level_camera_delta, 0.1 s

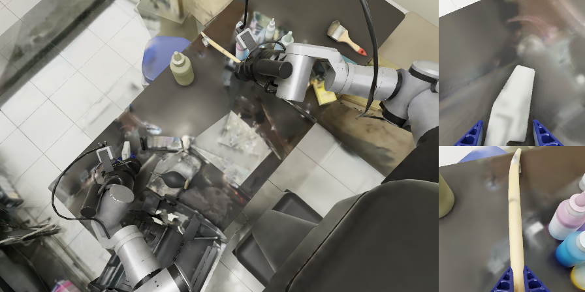R 41 723 427, -44 70 56, 79 1 61, 10. L -371 853 138, -23 71 67, 94 0 33, 43. Camera 867, -4 98 20, 100 4 0

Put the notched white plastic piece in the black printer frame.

R506513492500500500490 L500503498500500500457
